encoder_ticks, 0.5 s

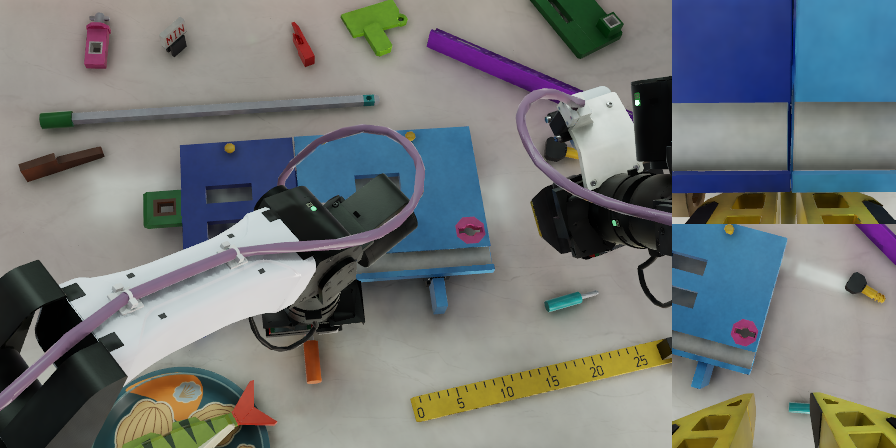R joints 8 76 66 -51 -6 -11, 323 -245 178, 46 18 -87, 35 -94 0, 27. L joints -51 122 90 -54 -5 -55, 272 -9 21, 10 1 -99, 8 -100 0, 7. Camera 3 2 859, 40 -5 -91, -3 -100 4
2141,2914,2800,1472,1975,1924,27,1469,3433,3072,1430,1992,1419,7

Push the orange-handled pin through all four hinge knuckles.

2141,2914,2800,1472,1975,1924,26,1468,3431,3074,1429,1985,1413,22
